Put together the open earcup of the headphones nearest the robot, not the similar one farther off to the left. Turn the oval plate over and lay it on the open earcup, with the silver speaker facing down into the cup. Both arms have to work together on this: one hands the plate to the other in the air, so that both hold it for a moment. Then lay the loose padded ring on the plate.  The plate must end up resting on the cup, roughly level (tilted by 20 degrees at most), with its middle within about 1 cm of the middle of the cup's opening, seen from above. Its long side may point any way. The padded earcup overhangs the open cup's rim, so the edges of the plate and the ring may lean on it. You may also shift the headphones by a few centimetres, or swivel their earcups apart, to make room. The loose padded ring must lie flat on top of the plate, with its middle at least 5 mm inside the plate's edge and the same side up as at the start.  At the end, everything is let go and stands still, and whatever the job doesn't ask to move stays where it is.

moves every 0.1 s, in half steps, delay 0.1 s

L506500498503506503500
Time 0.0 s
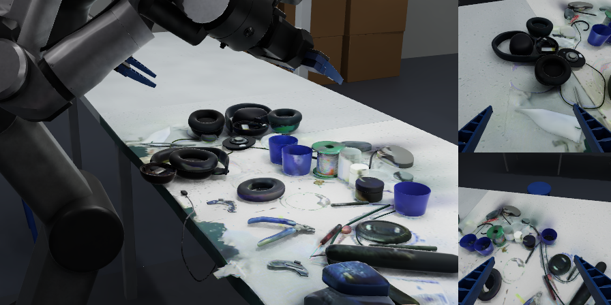C521 R534566498567554552561501421101e430557451 L452602630581557508511497401101e351547581

L512500493505510506500
L530500486510524510500e495496563
L543502477517534514500e503502588
L555502473522544518500
L560500466522550521500
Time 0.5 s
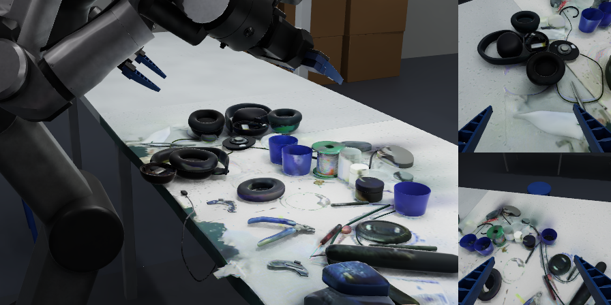C521 R534566498567554552561501421101e430557451 L459604626574567496488508401101e355548595

L564498471523552522500
L566500469525552521500
L567502471525552521500
L564504471525552521500
L565506472525552521500
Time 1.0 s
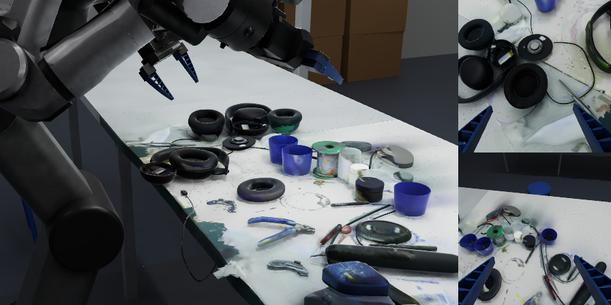C521 R534566498567554552561501421101e430557451 L475605618553583482442520421101e376552620

L565508472526552522500e634478587
L565508475526552522500e640464576
L561510476526552522500
L562512472523550522500
L563514469523550522500e645462503
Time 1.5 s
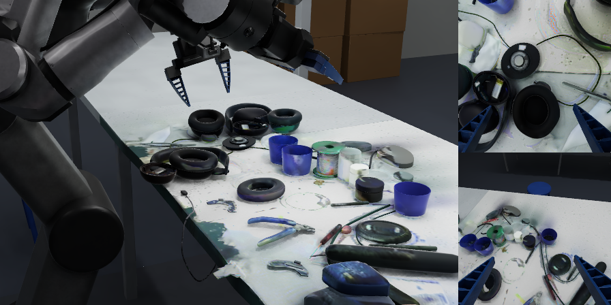C521 R534566498567554552561501421101e430557451 L489610611524596484409517461101e410547634

L561514470523550522500e640452491
L558514476525550521500
L549514478520540518500
L540512480517532514500
L525508490510520510500
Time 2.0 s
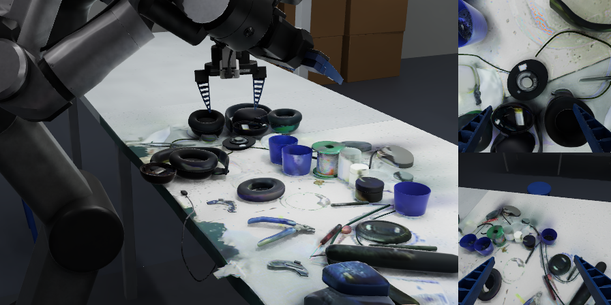C521 R534566498567554552561501421101e430557451 L502614605503600497400503502101e438539629

L516502492505512506500e540470488
L507502499503506503500e521476501
L504498505
hold
hold
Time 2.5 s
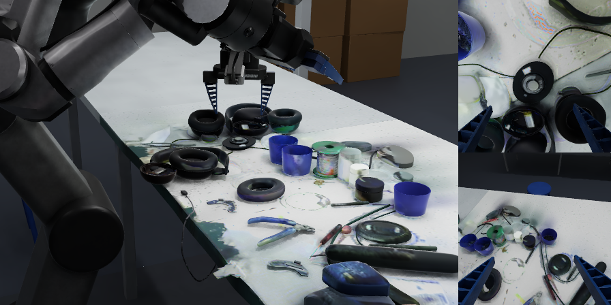C521 R534566498567554552561501421101e430557451 L504615604500600500400501508101e445535626

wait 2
L500510500500500500489
L501522502500500500489
L501548502501502502494
L500568500501504502500e511502485
L496564498e510500487
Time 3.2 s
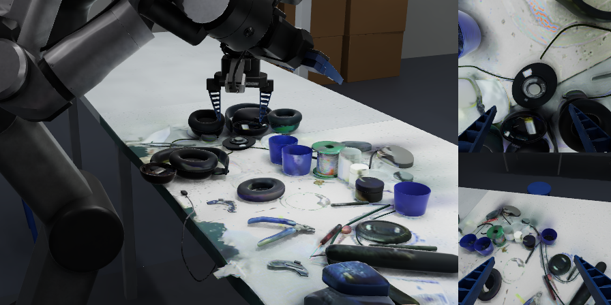C521 R534566498567554552561501421101e430557451 L504624603500600499400500509091e446536624

L498550507
L501536502
L499528498
L499522498
L499520498
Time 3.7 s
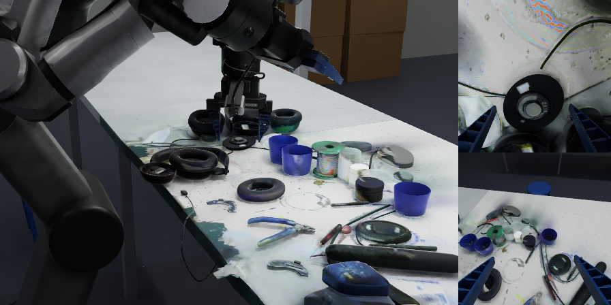C521 R534566498567554552561501421101e430557451 L504632604500600500400500509091e447538621

L500512500e504494499
Le504492502
L503498503
hold
hold
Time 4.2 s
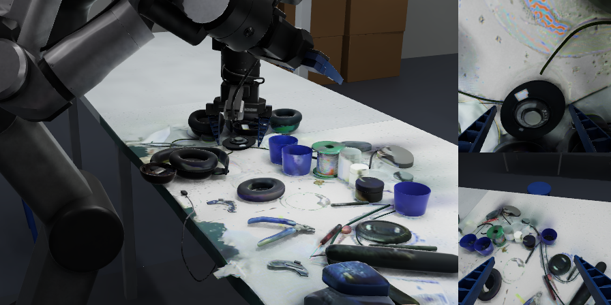C521 R534566498567554552561501421101e430557451 L504634604500600500400500510091e448538620

hold
L501498502500500500473
L501500502500500500473
L500500500500500500485
L500500500500500500488
L500500500500500500489
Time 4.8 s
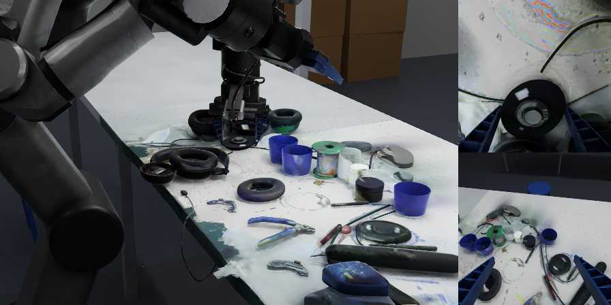C521 R534566498567554552561501421101e429557451 L504634604500600500400500510076e447537621

L500500500500500500489
R496502508501496494500 L498488494
R491504515501490492500 L495478491
R480512532504480483500 L498460488489496499490
R476514543507470474500 L498446488477492498490
R465524552507464471500e453476484 L499438493463486499490
R462526557508462465500e468476480 L498436491452480501490e471476550
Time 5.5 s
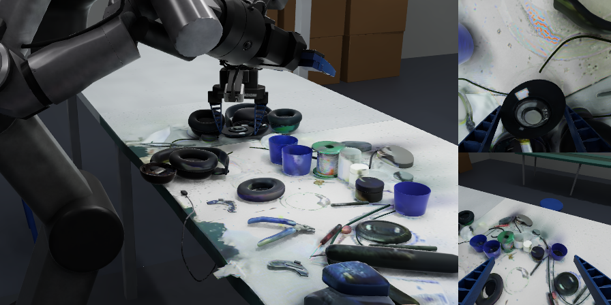C521 R530566508563537568576487436101e423557453 L503623600500599483400501505076e444534627

R457530561505458465500 L498434491447476502490e467480545
R461528563506458464500 L497434490449478501490
R464522566508458462500 L493440479449478501490
R465518568509458464500 L491444474447478502490
R465516568509456464500e555522514 L486450465447478502490
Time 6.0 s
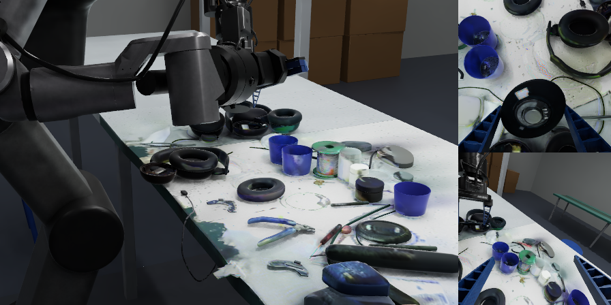C521 R519572525540514591585459468101e425557454 L502606595507579440401497485076e435534635

R465516568509456461500e567520509 L484452459447476502490
R464518566507456461500 L482456453447478502490
R465518568508456462500 L483456451446480500490e453528502
R466516569508456462500 L482456450446478500490e452530498
R466514569507456461500e600502514 L480460454449478503490
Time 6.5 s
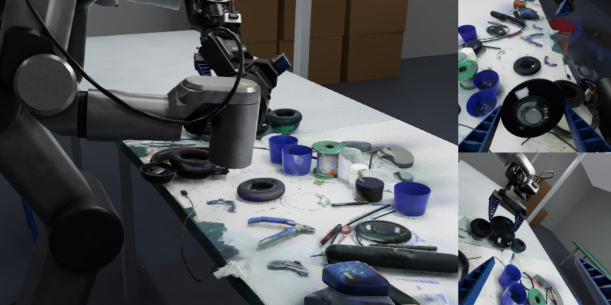C521 R508577542503499600572430497101e443562459 L499593582522542412406485470076e424541636

R467514566507456461500e602494514 L480458454450480502490
R463518562505454462500 L483456451450480502490
R472512554505462468500 L485466460459484500490
R480510545504470473500 L487474469466488500490
R484506531503480482500e553484511 L493480479477490501490
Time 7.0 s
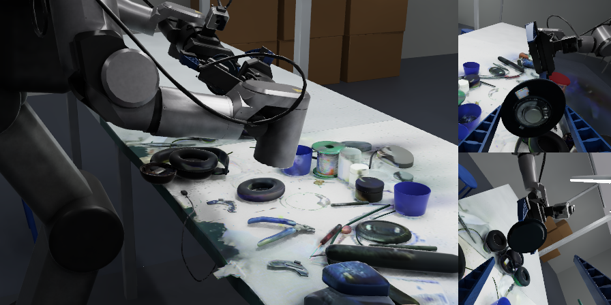C521 R500581556468499595543411514101e463561465 L495583572536506407411471464076e413550631

R489502522502488490500e540482495 L494488487486494501490
R495506507499494496500 L498492494493498501490
R500504503 L500496497
hold
hold
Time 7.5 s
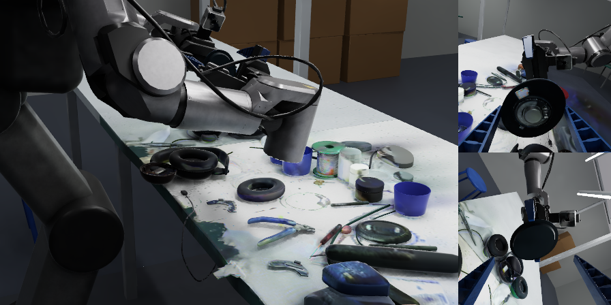C521 R499582559463499593538409515101e469559467 L494582570538500407412468464076e410553629

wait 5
R495500512499500498500
R489500525
R479500543497498500500
R474502553e504500505
R476498546e507496499
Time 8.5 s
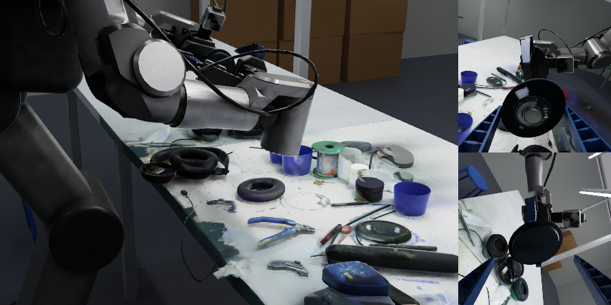C521 R496582568463501593538409516101e469560468 L494582570538500407412468464076e410553629

R480500532
R486500524
R488498523
R491498515
R495498507
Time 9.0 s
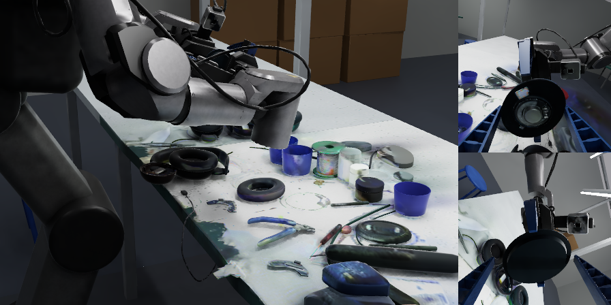C521 R493582572463501593538409516101e469560469 L494582570538500407412468464076e410553629

hold
hold
R498500501499500498470
R498500501499500498470
R498498501500500500483
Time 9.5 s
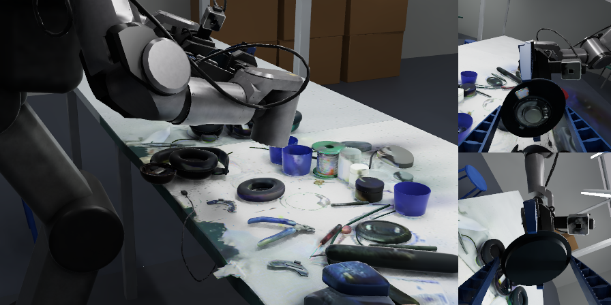C521 R493582573463502593537409517085e469560469 L494582570538500407412468464076e410553629

R498500501500500500487
R499500498500500500487
R499500498500500500487
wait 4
L500500500500500500520
L501500502500500500520
L500500503500500500513
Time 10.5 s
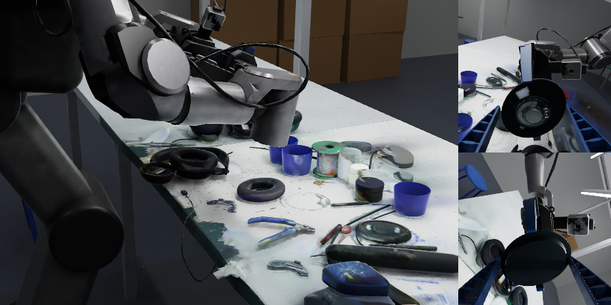C521 R493582573463502593537409517085e469560469 L494582571538500407412468464093e410552629

L497500505
L488500526
Re514492491 L481502546
R497502497493500498490e512488477 L463498577
R494506492486498496490 L445490594
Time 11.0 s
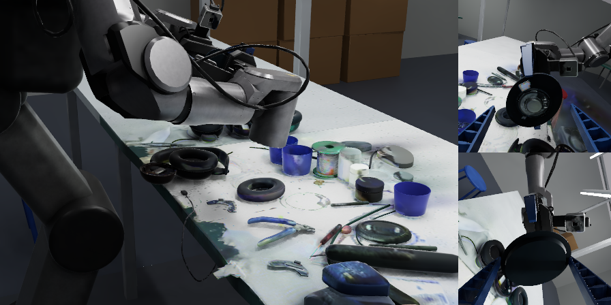C521 R492582572462505592537409520085e470558464 L488580581537499407412468465094e406549633

R482510481472498492490 L428478592e446456547
R473518470460498489490 L417464579e431448549
R464518462452496485490 L420468560
R460522458443496485490 L435474551
R460522458442494483490 L458482534
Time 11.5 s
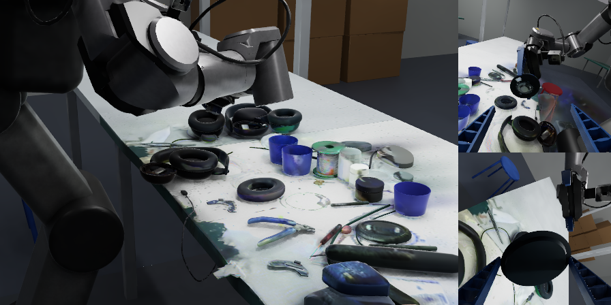C521 R486588565464543583530421554085e476550455 L472573598538500407412468464094e396541641

R461520462445492480490 L474490522
R464524465444492482490 L486496509e494476515
R464528465442492483490e554480544 L494498505e500478516
R467530470444492482490e554490569
R464530475445492483490
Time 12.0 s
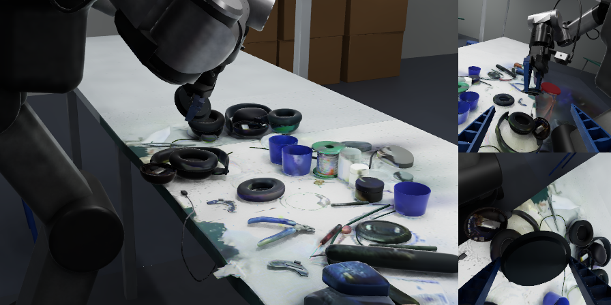C521 R479597554472585545518459589085e489540458 L468572600538500407412468464094e393536644

R468534477445492483490
R471536480446490485490
R476536483454492488490e550458611 Le505484509
R486532486460494489490e547442601 Le506482511
R494522487472494492490
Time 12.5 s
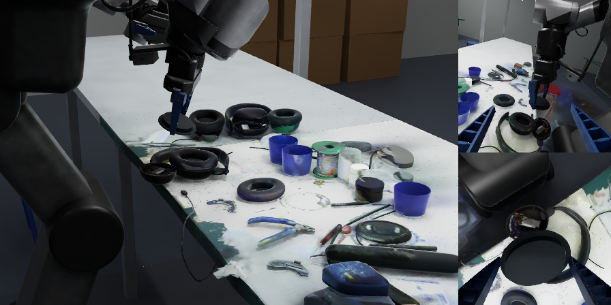C521 R473606549482598502513500599085e500536482 L468572601538500407412468464094e393535645

R496514493483494496490
R495508491490498500490e509480521
R496502495e509484508
R499502496
R498504494
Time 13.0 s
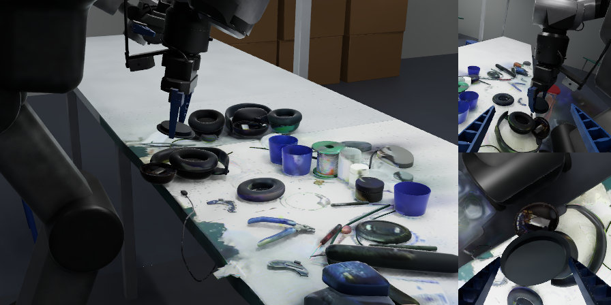C521 R473607548485599494510507599085e503531491 L468572600538500407412468464094e393534645

R498502494
R496502495
hold
hold
hold
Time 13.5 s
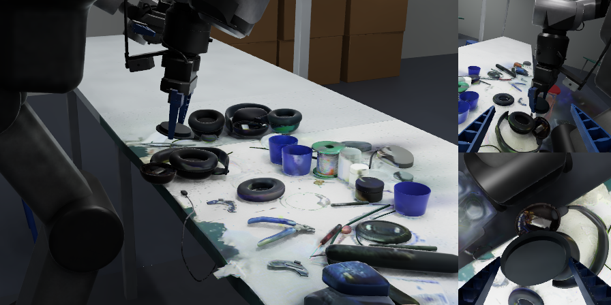C521 R472608548484599494510508599085e503531491 L468572601538500407412468464094e394534645

hold
R492508499
R483514498
R456530497e498500517
R435544496e494504528
R447554495500496497490
R462558498
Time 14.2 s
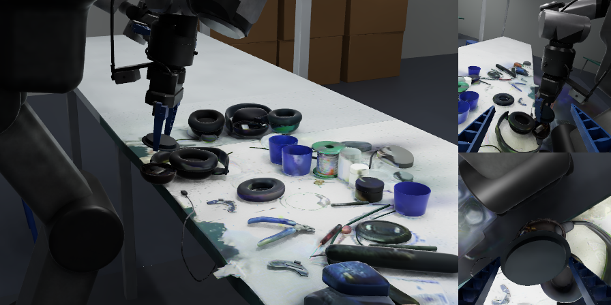C521 R463616547485599494511507599085e502532494 L468572601538500407412468464094e394534645

R477548498
R492534499e504490520
R503524503e511476522
R513516503
R509510505
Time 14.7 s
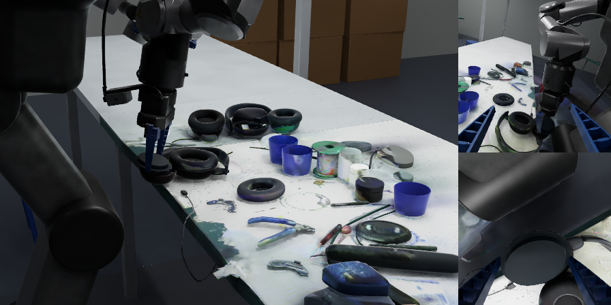C521 R461625547485599494511508599085e501533498 L468572601538500407412468464094e394534645

R505508503
R504508505e506486513
R503508503e506484516
R504502502
hold
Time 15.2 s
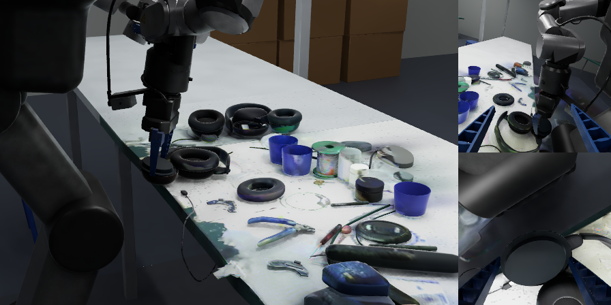C521 R463627548485599494511508599085e502531499 L468572601538500407412468464094e394534645

hold
hold
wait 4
R498500501500498500514
R498500501500498500506
R500498500
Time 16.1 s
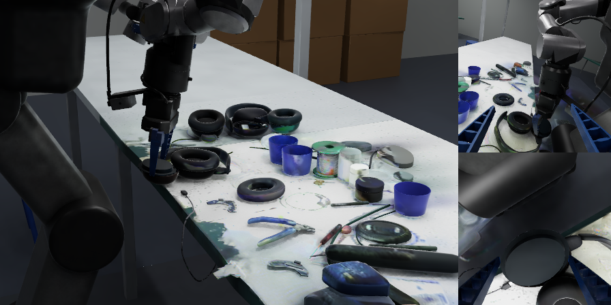C521 R462626548485599494510507599092e502530500 L468572601538500407412468464094e394534645

R502496499
R502476499500502500500
R502458499500506500500e517466504
R513432500501518494500e525450495
R525414495502530490500
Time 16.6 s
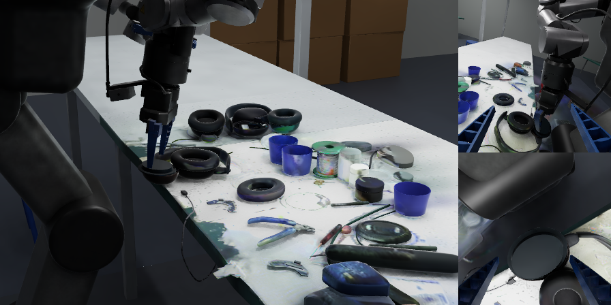C521 R463619547486599494517508598090e504526497 L468572601538500407412468464094e394534645

R562448478502534490500
R596490460502536490500
R611512450500540490500
R607514448500538490500e509474426
R609516450500538490500e504478432
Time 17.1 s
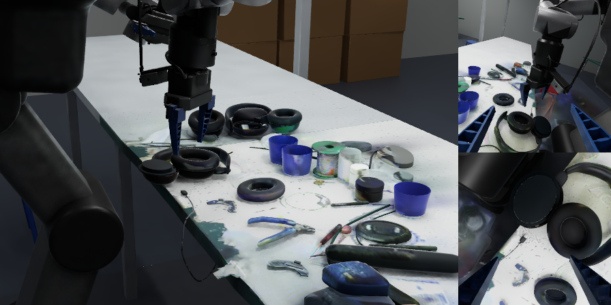C521 R484613538493600499549504587090e508518484 L468572601538500407412468464094e394534645

R607516448500536490500
R588514459501530492500
R573512466501524494500
R548508479502516496500
R531504485500510497500
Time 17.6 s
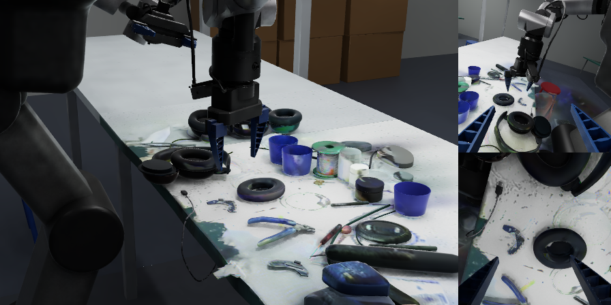C521 R505616528500600500568500573090e508514473 L468572601538500407412468464094e394534645

R513502494
R506500498
hold
hold
R503514500500500500460
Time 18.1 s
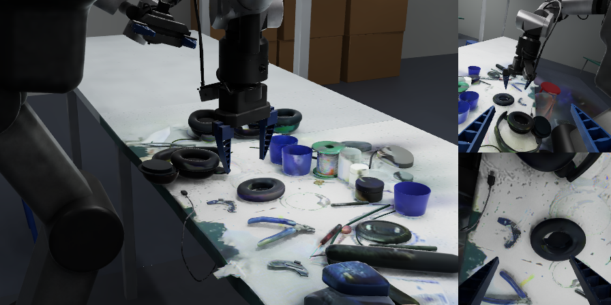C521 R507617528500600500569500572090e508515472 L468572601538500407412468464094e394534645

R503528500500500500460
R501552502500500500461
R501570502500498500480
R499562498498498501492
R497546497
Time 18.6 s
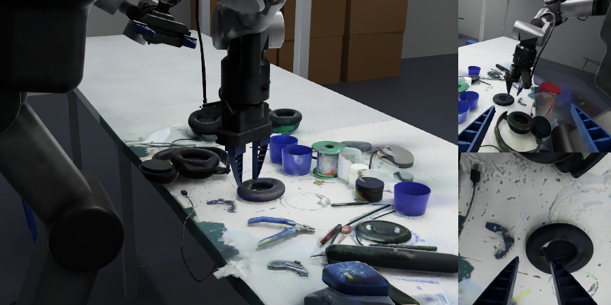C521 R508629528500600500569500572038e507520474 L468572601538500407412468464094e394534645

R500532500
R497526500
R497514500e492516496
R499506498e495510494
hold
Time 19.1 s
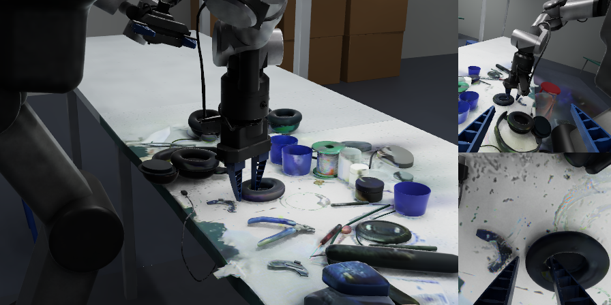C521 R507633528500600500569500572038e506525475 L468572601538500407412468464094e394534645

hold
hold
R500500500500500500495
R501500502502500499495
R501500502502500499495
R500500500500500500495
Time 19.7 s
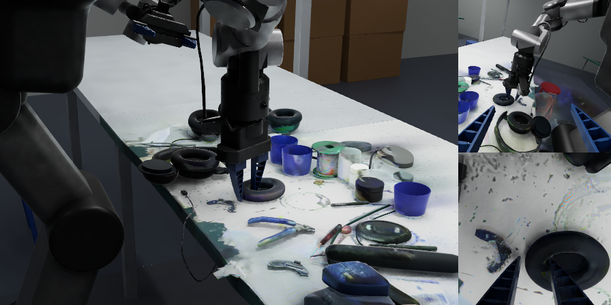C521 R508634528500600500569500573032e505525475 L468572601538500407412468464094e394534645

R500500500500500500495
R498500501500500500495
R500500500500500500495
R500500500500500500495
R500500500500500500495
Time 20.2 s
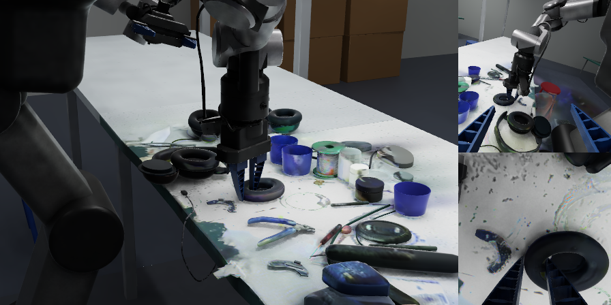C521 R508634528500600500569500573024e505525475 L468572601538500407412468464094e394534645

R500500500500500500495
R500500500500500500495
R500500500500500500495
R500500500500500500495
R500500500500500500495
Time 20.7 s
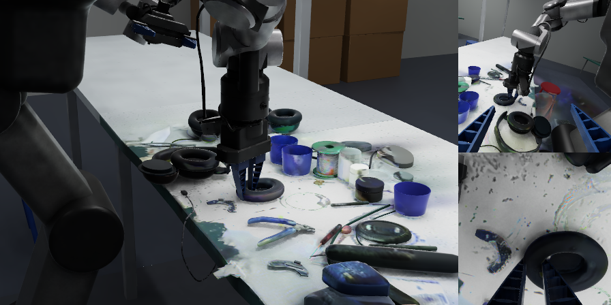C521 R508634528500600500569500573018e505525475 L468572601538500407412468464094e394534645

R500500500500500500495
R500500500500500500508
R500488500
R500476500
R503450500500492500500
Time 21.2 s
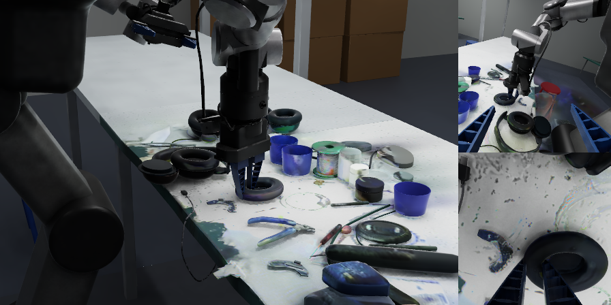C521 R507632528500600500569500573018e506523474 L468572601538500407412468464094e394534645

R503432500500484500500
R505418503500466500500
R503414503500452500500
R490424510502446499500
R476438515500444500500e506474501
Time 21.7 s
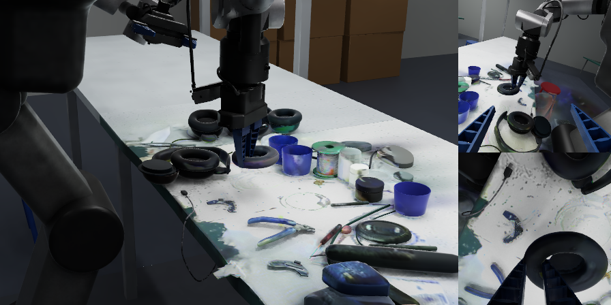C521 R506613529499600499541501591018e509514473 L468572601538500407412468464094e394534645

R451464525498444501500e505494519
R436482532500446500500
R421494536500444500500
R420498535500446500500
R421500534498446501500
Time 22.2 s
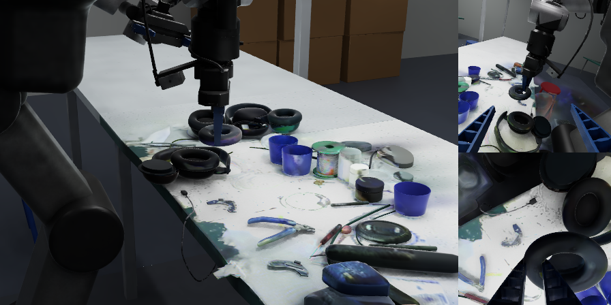C521 R489608536499600498492502600018e510512480 L468572601538500407412468464094e394534645

R425500531498448501500
R439502527500458500500
R451504522500464500500e497492559
R469504515499476498500e498484548
R482502510499484498500
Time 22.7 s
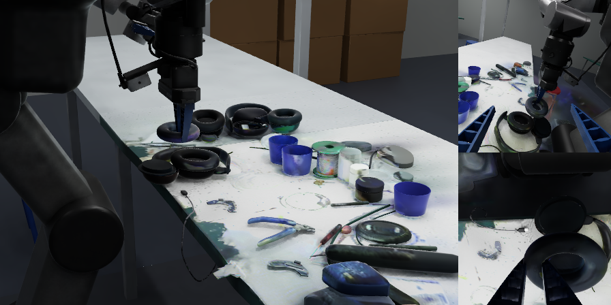C521 R474609542500600497457503590017e509514493 L468572601538500407412468464094e394534645

R493502504500494500500
hold
hold
hold
R489506496
R480514491
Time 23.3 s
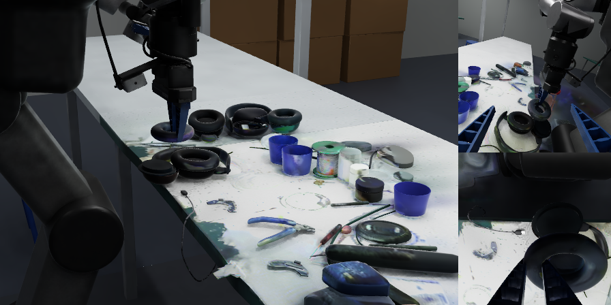C521 R473610542500600497456502590017e509514496 L468572601538500407412468464094e394534645

R452530480
R437542471
R450548477
R476550486
R493538495
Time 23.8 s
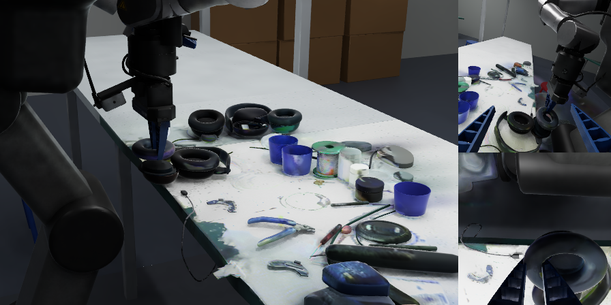C521 R464620538500600497456502590017e506522497 L468572601538500407412468464094e394534645

R495526497
R498518501
R498518501
R497510500e494516492
R499504498e495512491
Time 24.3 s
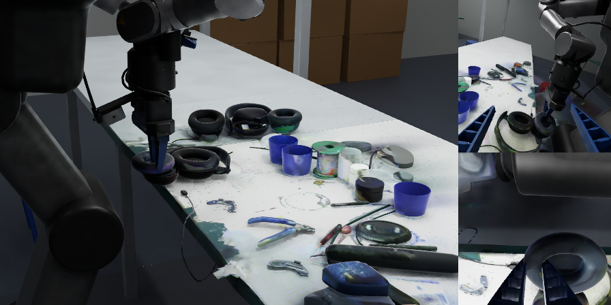C521 R463624538500600497456502590017e505525497 L468572601538500407412468464094e394534645

hold
hold
hold
hold
R501500502500500500521
R500500500500500500521
